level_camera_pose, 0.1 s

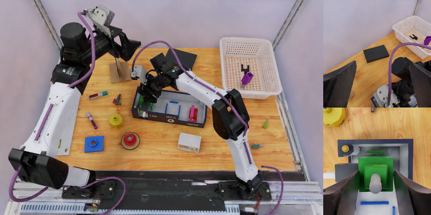R -70 862 557, -70 71 12, 17 0 99, 52. L -108 536 574, 68 3 73, 73 -3 -68, 84. Camera 974, 0 87 50, 100 0 0
R483715389430571512517500599052 L473634394568503573573497432084

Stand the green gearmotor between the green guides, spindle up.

R482719390431571511516500599011
